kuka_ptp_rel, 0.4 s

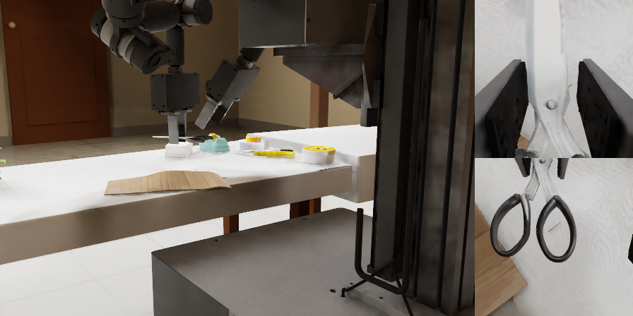R joints 149 -104 8 91 30 -89 -120, 372 33 131, 45 32 -84, 58 -82 0, 86. L joints -140 -110 152 -58 -35 98 -94, 439 87 84, 1 -1 -100, 52 -86 1, 25. Camera -644 644 265, 81 -55 -19, -56 -83 0

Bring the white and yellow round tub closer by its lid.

R: PTP_REL {A1 -1.03, A2 0.73, A3 1.50, A4 1.67, A5 -0.17, A6 -3.12, A7 3.41}
L: PTP_REL {A1 0.89, A2 2.99, A3 0.41, A4 -6.02, A5 -0.68, A6 2.53, A7 0.54}
L: GRIP(17.8)
